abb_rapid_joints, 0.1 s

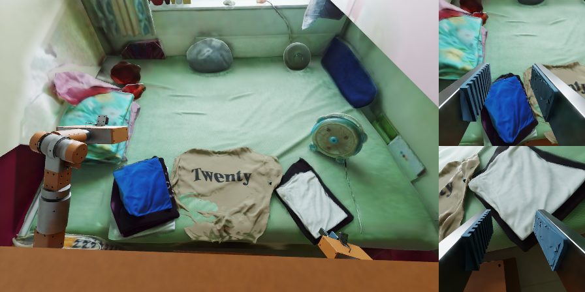R joints 72 -63 -101 -75 65 5 -16, 307 -426 118, 76 10 -64, -15 -94 -32, 41. L joints -99 -86 108 -132 7 96 -16, 530 379 468, 72 -1 -69, -1 -100 1, 40. Torso joints 134. Base. Camera 61 0 1010, 61 2 -79, 3 -100 -1
T_ROB_R: MoveAbsJ [72.2,-63.0,-100.7,-75.2,64.7,5.3,-15.9], vmax, fine, tool0;
T_ROB_R: g_MoveTo 40.6;
T_ROB_L: MoveAbsJ [-99.4,-86.1,107.7,-132.1,6.8,95.5,-15.8], vmax, fine, tool0;
T_ROB_L: g_MoveTo 39.5;
Set_torso [133.9];
Set_base [0.0,0.0,0.0];

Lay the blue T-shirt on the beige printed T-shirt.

T_ROB_R: MoveAbsJ [76.2,-61.9,-97.9,-71.2,67.1,15.8,-8.3], vmax, fine, tool0;
T_ROB_R: g_MoveTo 38.7;
T_ROB_L: g_MoveTo 37.7;
